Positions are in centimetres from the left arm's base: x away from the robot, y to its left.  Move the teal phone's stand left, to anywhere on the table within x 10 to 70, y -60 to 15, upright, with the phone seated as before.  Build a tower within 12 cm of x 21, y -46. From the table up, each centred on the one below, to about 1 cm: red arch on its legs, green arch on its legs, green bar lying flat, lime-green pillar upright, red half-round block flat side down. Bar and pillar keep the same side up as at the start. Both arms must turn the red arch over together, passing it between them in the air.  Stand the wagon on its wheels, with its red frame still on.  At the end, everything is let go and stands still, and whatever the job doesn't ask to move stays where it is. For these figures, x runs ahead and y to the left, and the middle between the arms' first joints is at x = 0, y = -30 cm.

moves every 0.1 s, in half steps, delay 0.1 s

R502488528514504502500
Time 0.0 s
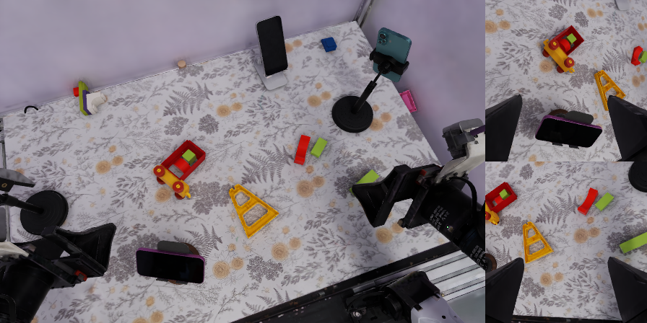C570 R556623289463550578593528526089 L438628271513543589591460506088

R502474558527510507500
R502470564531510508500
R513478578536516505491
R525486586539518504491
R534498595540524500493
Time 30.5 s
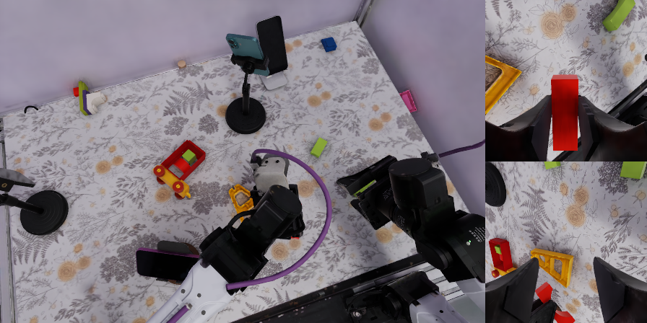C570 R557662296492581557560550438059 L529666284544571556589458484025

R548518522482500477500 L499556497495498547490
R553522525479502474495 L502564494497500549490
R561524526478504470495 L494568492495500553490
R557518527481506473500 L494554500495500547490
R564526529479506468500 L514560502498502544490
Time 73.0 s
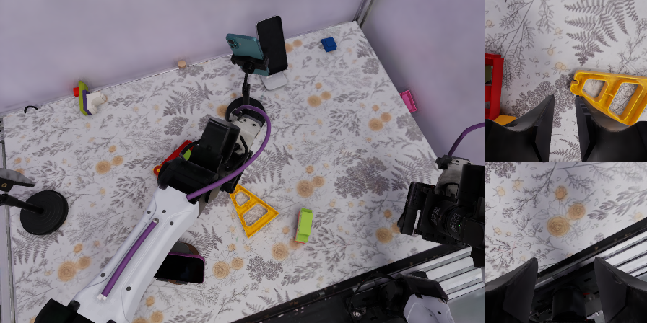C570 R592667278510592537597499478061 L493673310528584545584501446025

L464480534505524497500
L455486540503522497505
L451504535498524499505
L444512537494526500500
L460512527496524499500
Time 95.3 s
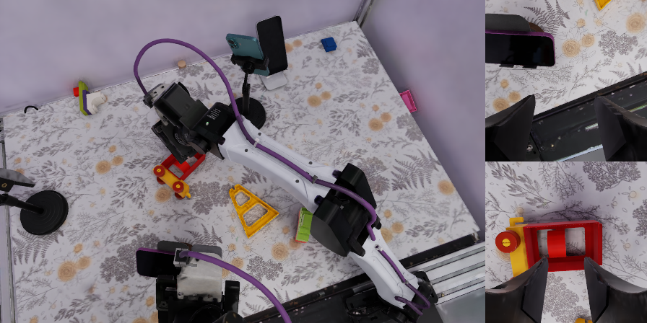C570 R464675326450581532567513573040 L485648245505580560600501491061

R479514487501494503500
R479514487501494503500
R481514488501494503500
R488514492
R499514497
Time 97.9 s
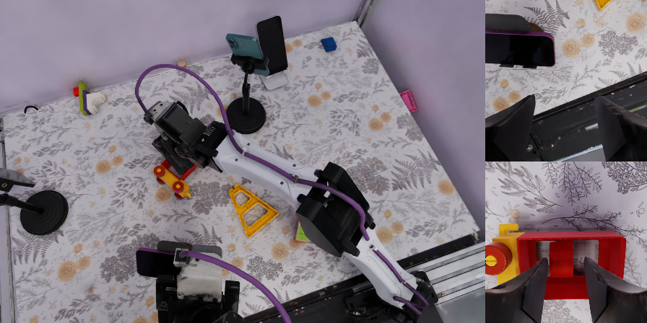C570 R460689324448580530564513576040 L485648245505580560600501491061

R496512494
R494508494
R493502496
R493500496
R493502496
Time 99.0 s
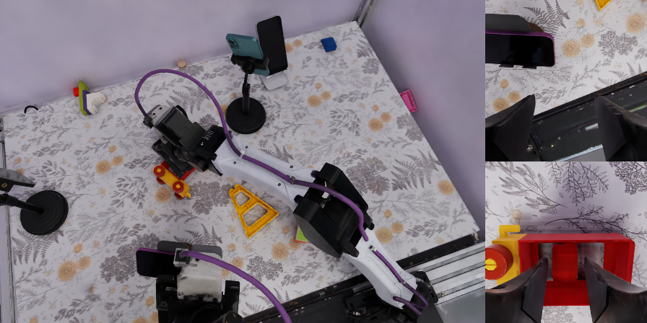C570 R460691323448580530563513576040 L485647245505580560600501491061

hold
R501496503
R499496502
R499496502
hold
R499496502
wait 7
R499496502
R500498500
R500500500
R500500500500500500460
R500500500500500500460
R500500500500500500473
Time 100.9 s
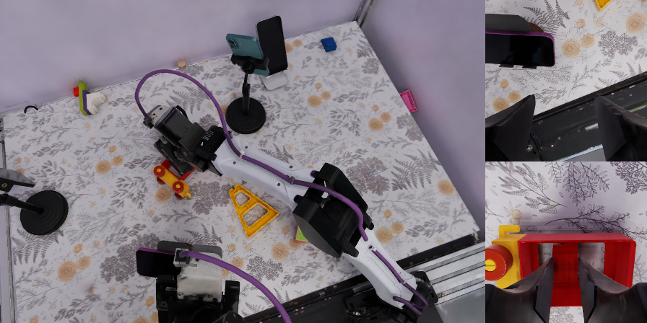C570 R460691323448580530563513576024 L485647245505580560600501491061

R500500500500500500476
R500500500500500500476
R500500500500500500476
R499472504501500503490
R495444509503500503490
R503418509
R512402508500500500490
R549412493497514495490
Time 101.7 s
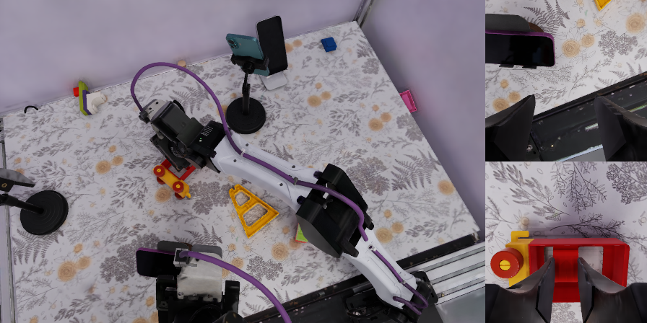C570 R458685324446578531563514576024 L485647245505580560600501491061

R578414479496528492490
R603428468498538493490
R612434467502542494490
R606444471505544497490
R571458487508534501490
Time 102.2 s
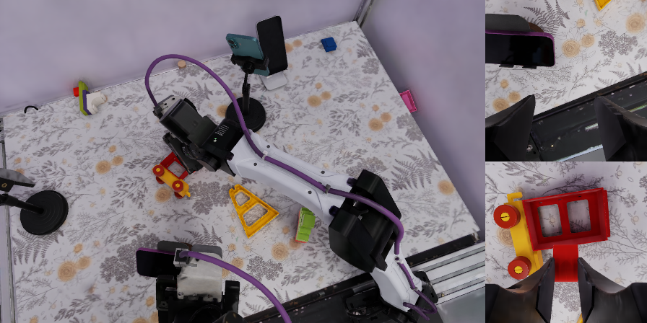C570 R473675317456582536575512565024 L485647245505580560600501491061

R566468485508534502490
R569472480508536501490
R588474468507540498490
R571464475508534501490
R566458473510532501490
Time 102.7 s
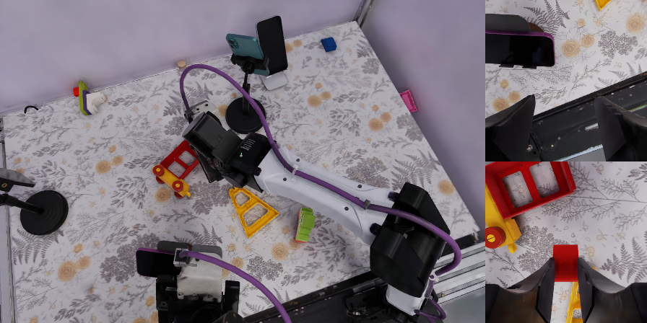C570 R486673312466583545587510548024 L485647245505580560600501491061

R571466468508534501490
R589480459506536496490
R579482463504532495490
R581480463504534493490
R589484459503534490490
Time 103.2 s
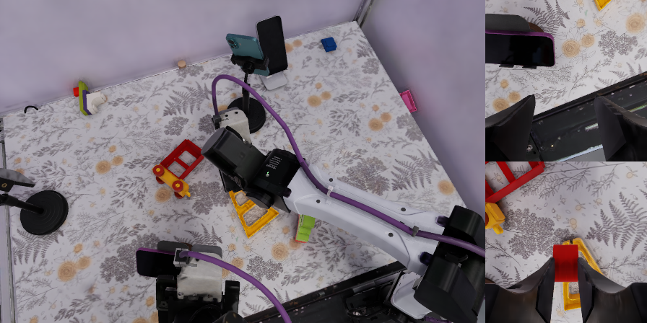C570 R496668307473581552594511533024 L485647245505580560600501491061

R605492448500538487490
R597494454501532485490
R598490456501534485490
R601494455501534485490
R614498446499538483490
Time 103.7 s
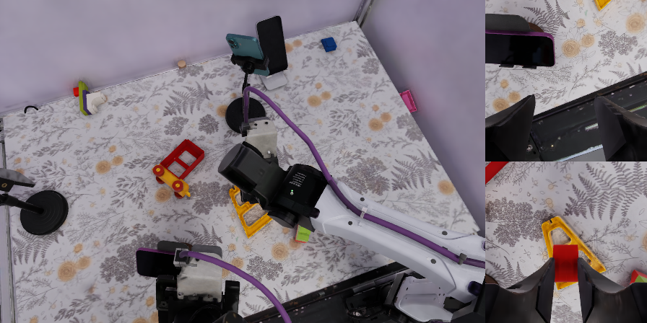C570 R508665300484582556598509515024 L485647245505580560600501491061

R604498452499532483490
R604494452501534484490
R608496453502536482490
R618498448500538481490
R608498453500534481490
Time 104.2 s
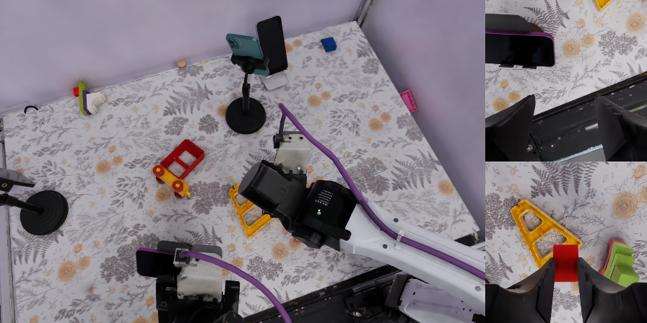C570 R521663292496583556600507497024 L485647245505580560600501491061

R600498457503532484490
R591502460505532485490
R586506461504530487490
R579504469504526487490
R568512478505518485490
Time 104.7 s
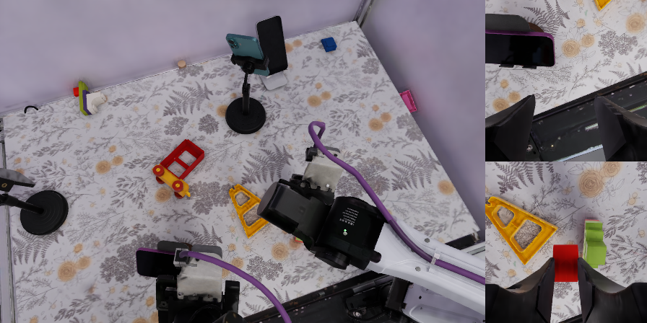C570 R531661286505582557598508480025 L485647245505580560600501491061

R557520485504510482490
R548528488502504482490
R543528491502500482490
R540526494504498482490
R535524495503498484490
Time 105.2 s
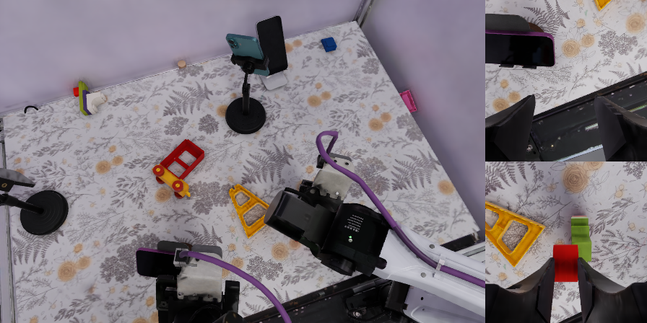C570 R535665284509583556597505476025 L485648245505580560600501491061

R532518498505498485490
R528510498506498487490
R527508500506498487490
R527506500504498487490
R530506499504498487490
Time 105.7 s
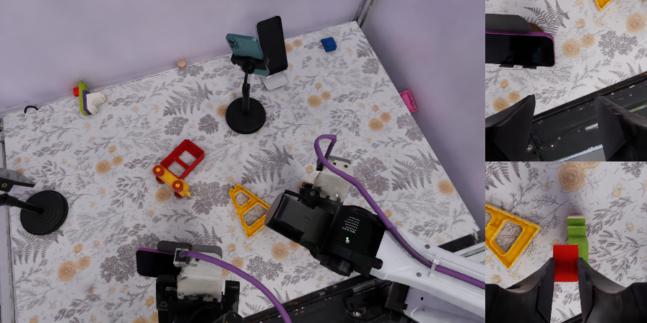C570 R535666283510583556597504477025 L485648245505580560600501491061

R530506499504498487490
R528504498504498489490
R520500498503498490490
R511498499502498494490
R507500498
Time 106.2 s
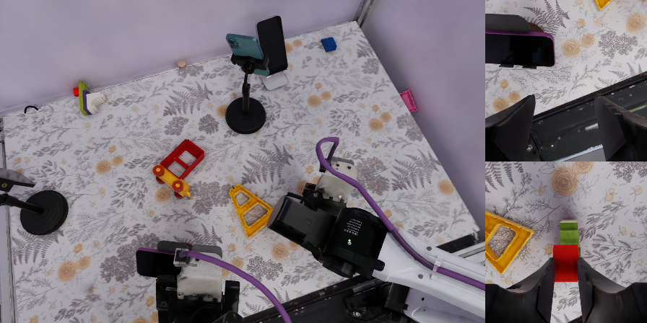C570 R537667284512580558597502477025 L485648245505580560600501491061

R508502496
R506504496
R503502497
hold
hold
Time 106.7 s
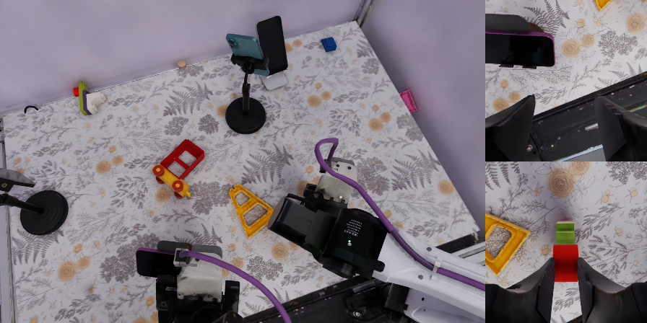C570 R538667284514580558597500477025 L485648245505580560600501491061

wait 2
R498510499
R496520501497498501490
R498526499
R494528500
R489520503
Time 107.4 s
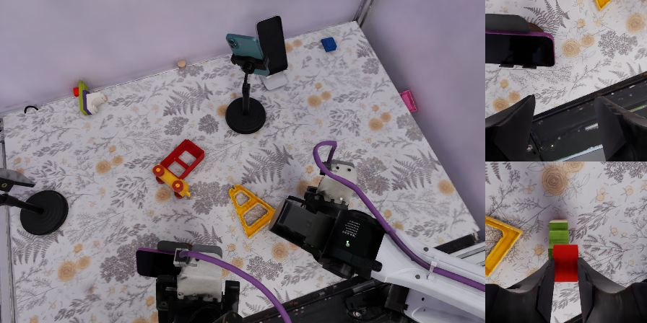C570 R540669283515581557597497478025 L485648245505580560600501491061

R486512504
R486506506
R486504506
R488504505
R489504503
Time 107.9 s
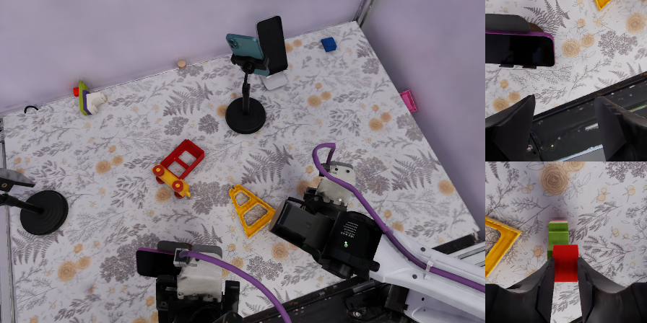C570 R540671283515581557598498478025 L485648245505580560600501491061

R491504503
R494504500
R494504498
R497504497
R499504497496500499537
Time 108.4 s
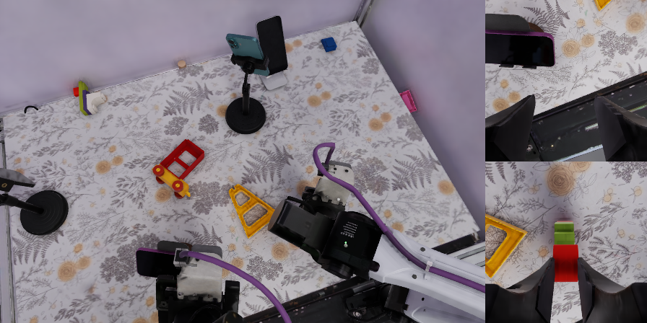C570 R538671283513581558598500479025 L485648245505580560600501491061

R501504498499500497537
R501502498499500497534
hold
hold
hold
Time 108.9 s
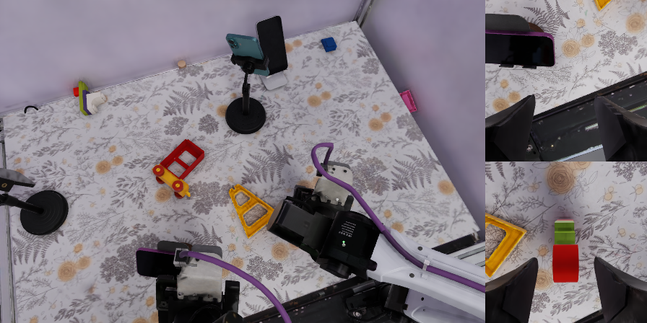C570 R538672283513581557598499479060 L485648245505580560600501491061

hold
R494472504501500503500
R489446507503500505500
R489420507501498503500
R492406506500494500500
R479434519499484497500
R463466530499474496500
R445492545499468497500
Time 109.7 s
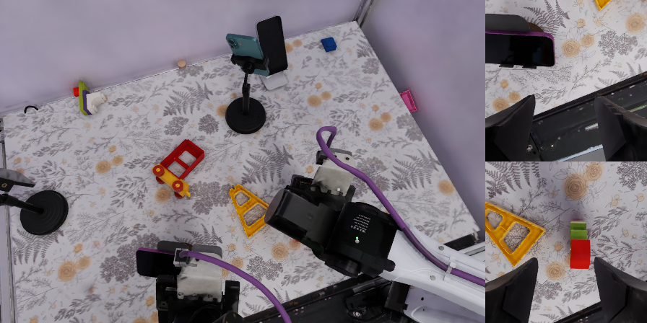C570 R534659286508580559599502483060 L485648245505580560600501491061

R449498540500472500500
R430490549504470508494
R417486555506468513494
R404488563508464515495
R416490557508470515500
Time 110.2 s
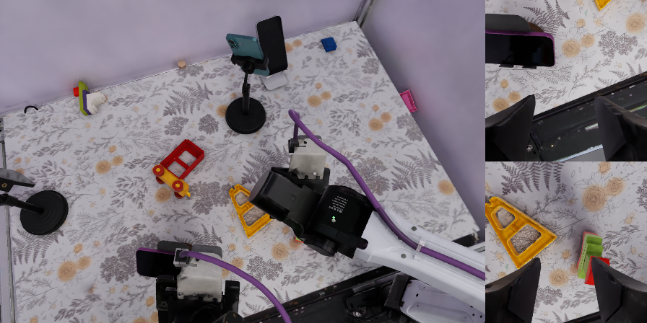C570 R524662293501582558600499501055 L485648245505580560600501491061

R416490559508466515500
R411488562508462515500
R407488567507460517500
R402492569507456517493
R402494569505452516493
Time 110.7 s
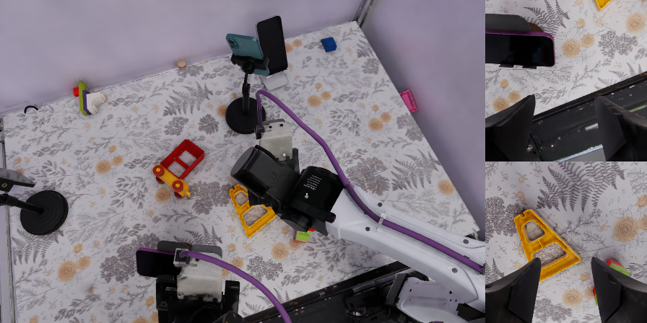C570 R514665301489582556598501518054 L485648245505580560600501491061

R406488564507454517495
R403490565507454517500
R404490563505452516500
R409488561505456516500
R408486565506454519494
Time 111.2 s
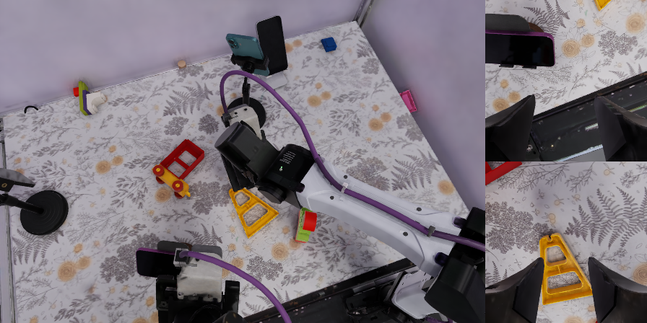C570 R501669310474583549591504541048 L485648245505580560600501491061

R408486565506454519494
R405482566508454520495
R402484569506454519500
R403486565506452519500
R411486560505454516500
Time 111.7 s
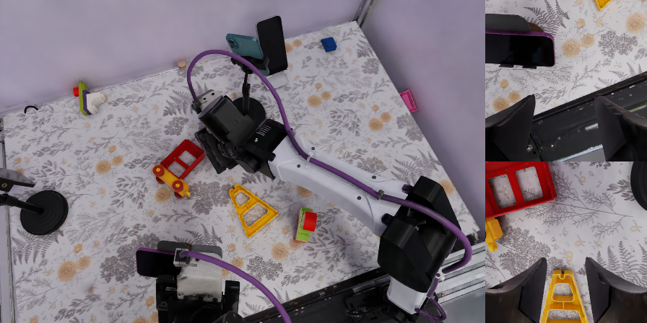C570 R485673322457581540577509563042 L485648245505580560600501491061

R423490557506460514493
R434494548504468514493
R443494545505474512495
R454492538505478512500
R462488534505482510500
